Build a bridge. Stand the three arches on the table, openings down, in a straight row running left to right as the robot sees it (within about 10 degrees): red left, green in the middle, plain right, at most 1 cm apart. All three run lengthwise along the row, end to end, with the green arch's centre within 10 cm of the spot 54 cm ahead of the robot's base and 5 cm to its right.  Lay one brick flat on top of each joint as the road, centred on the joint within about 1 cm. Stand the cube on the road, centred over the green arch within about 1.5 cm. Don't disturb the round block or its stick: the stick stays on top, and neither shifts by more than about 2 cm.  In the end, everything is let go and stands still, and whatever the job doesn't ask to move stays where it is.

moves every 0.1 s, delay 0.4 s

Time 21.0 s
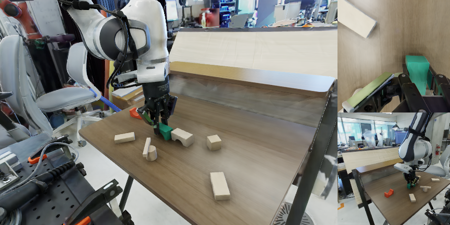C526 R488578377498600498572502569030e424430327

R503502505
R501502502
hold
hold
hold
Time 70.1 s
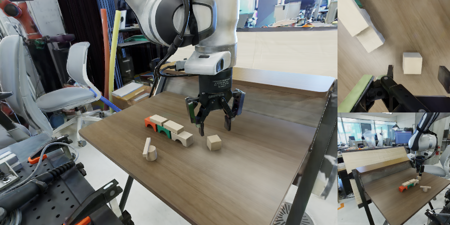C526 R525572357499600500598501519068e437437320

R500505500
hold
hold
R501499501500500500460
R500500500500500500460
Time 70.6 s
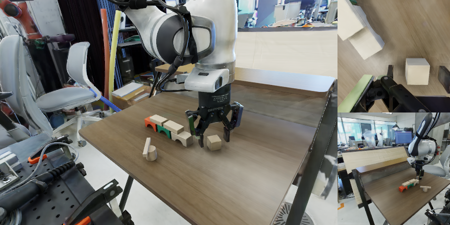C526 R525580356499600499598501519068e439441321

R500500500500500500460
R499500499500500500460
R499500499500500500460
R499500499500500500465
R499500499500500500471
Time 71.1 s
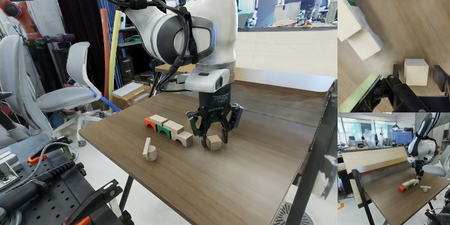C526 R525580356500600500598500519050e439442321

R499500499500500500471
R499500499500500500471
hold
hold
hold
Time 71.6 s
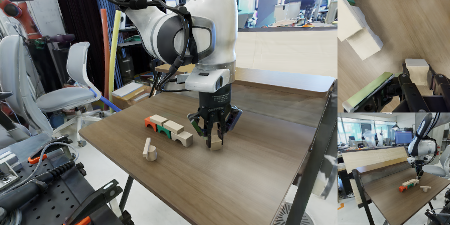C526 R525580356500600500598500519029e439441321

hold
R499491499
R499482499
R491467505500495500490
R483453510500490500490
R470453516499485501490
R458458520498482501490
R457468516497483501490
R455477516497482501490
R455482515496480501490
R463486511497483500490
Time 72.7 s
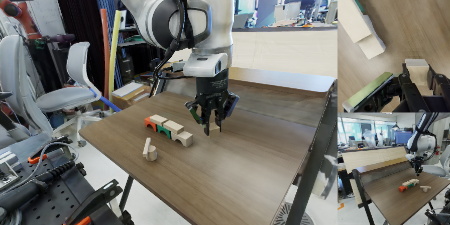C526 R523571361501600502596498528029e436436320

R463487513497483499490
R463488514497482499490
R469489511497485499490
R470490512498487498490
R474491510498489498490
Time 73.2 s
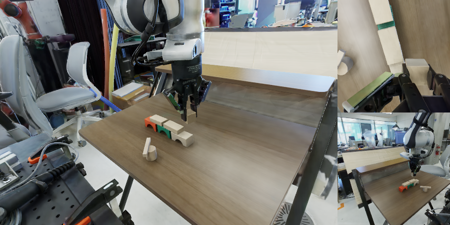C526 R509565370499600502587500548029e429428321

R476492508498490498490
R481493505497492498490
R487497501497494498490
R491500498498495498490
R493503497498496498490
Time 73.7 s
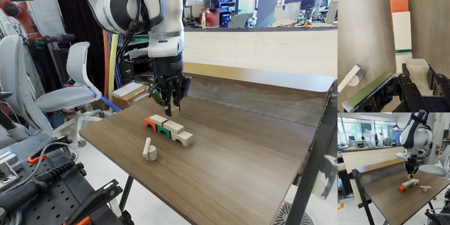C526 R498564377498600502578500562029e425425321

R495503497498497498490
R497504497498498498490
R499505496498498498490
R500507496498498498490
R501507496498498498490
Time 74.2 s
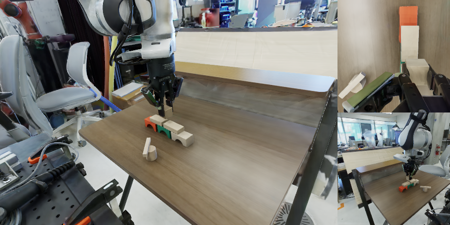C526 R493565379498600502575500567029e423424322

R501505497498499498490
R502503498
R502501499
hold
hold
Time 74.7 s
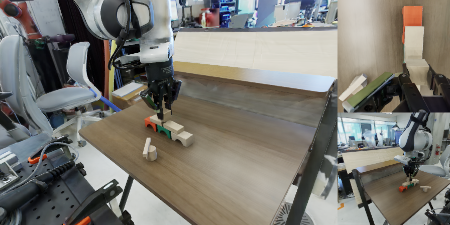C526 R492567379499600502574500567029e423425322

R502502500
R502505500
R501505501
R501504501
R501502501499500500540
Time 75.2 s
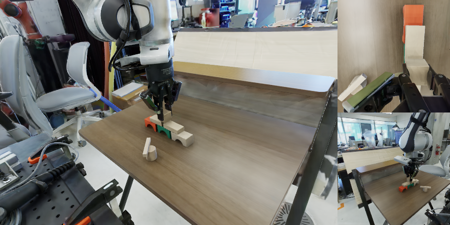C526 R492567378499600501573500568029e423425322

R501499502499500500540
R502489502499500500540
R501479502499501500531
R500460501499501500522
R497443498499501501513
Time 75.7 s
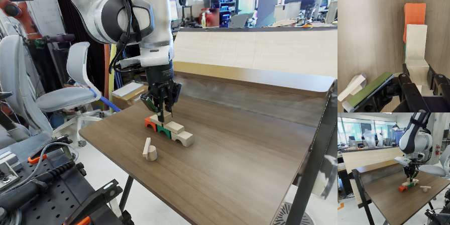C526 R492568378500600501573500568034e423425323

R493435494
R489433490
R485442486498502501500
R482452483498502501500
R483470485498502501500
